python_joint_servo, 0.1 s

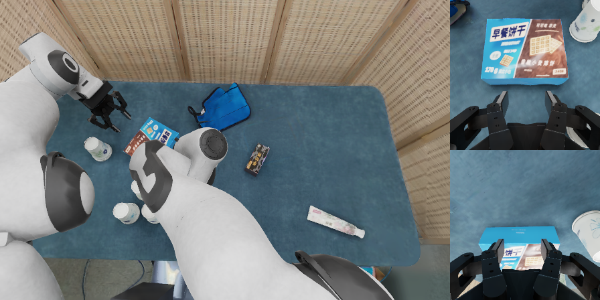R joints 50 29 -10 -117 66 163 53, 520 171 102, 21 44 -87, -90 44 0, 50. L joints 7 46 16 -80 -31 99 104, 623 376 100, -23 -44 -87, -90 44 1, 50. Camera 251 -3 873, 36 1 -93, 8 -100 2
right.servo_j([0.875, 0.503, -0.174, -2.036, 1.154, 2.848, 0.918])
right.gripper.move(0.050)
left.servo_j([0.117, 0.808, 0.283, -1.388, -0.549, 1.724, 1.810])
left.gripper.move(0.050)

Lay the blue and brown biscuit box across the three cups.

right.servo_j([0.833, 0.602, -0.123, -1.963, 1.240, 2.885, 0.838])
left.servo_j([0.121, 0.853, 0.264, -1.402, -0.567, 1.785, 1.830])
